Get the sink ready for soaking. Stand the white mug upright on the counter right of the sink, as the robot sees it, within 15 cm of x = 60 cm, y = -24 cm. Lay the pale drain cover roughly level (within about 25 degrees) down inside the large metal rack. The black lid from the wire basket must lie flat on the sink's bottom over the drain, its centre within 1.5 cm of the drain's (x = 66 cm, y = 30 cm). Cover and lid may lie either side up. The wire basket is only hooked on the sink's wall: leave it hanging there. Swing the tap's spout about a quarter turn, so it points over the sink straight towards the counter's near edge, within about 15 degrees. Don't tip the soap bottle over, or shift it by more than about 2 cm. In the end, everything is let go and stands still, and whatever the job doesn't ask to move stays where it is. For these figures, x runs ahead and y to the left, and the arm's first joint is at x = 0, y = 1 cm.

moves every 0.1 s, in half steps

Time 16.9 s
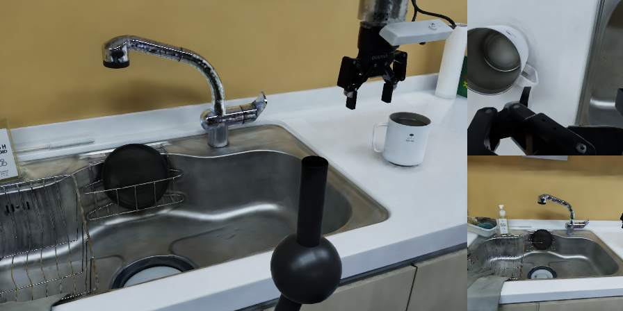C527 R566579460500600499410500457089e578481344

R435506459
R431510458502500501500
R429512457502498501500
R419516454502496501500
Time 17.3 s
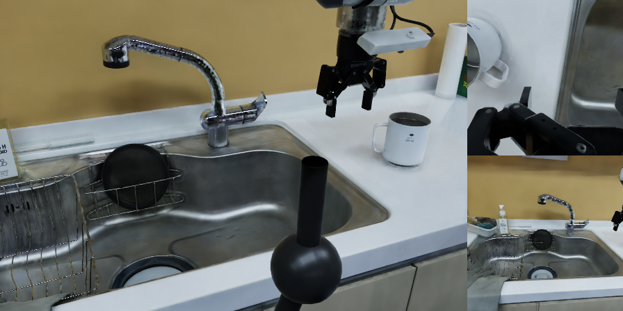C527 R556582456500600499411500455089e576480343

R437510459
R435514459502498501500
R433516458502498501500
R423522455502496501500
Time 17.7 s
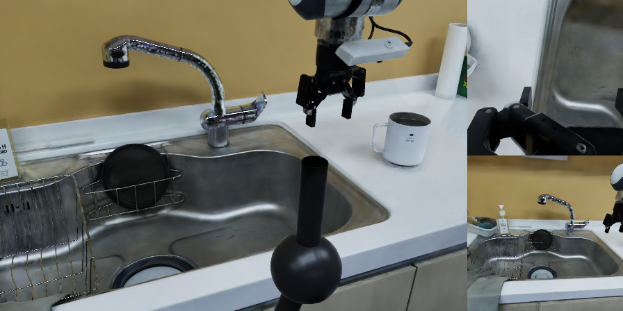C527 R545586453500600500413499451089e573480342

R440516462
R436520463502498501500
R433522464502496501500
R423530464502496501500
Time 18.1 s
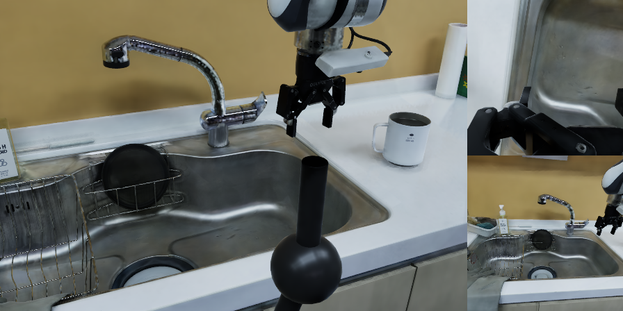C527 R536589449499600500415499448089e571481341

R440524469
R436528469501498498500
R433530471501496498500
R421534469501496498500
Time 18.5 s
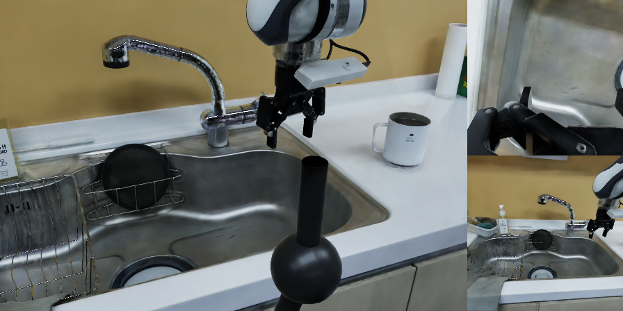C527 R525593445499600500417499444089e568482342

R439526474
R434528475502498501500
R432528477502496501500
R422532474502496501500
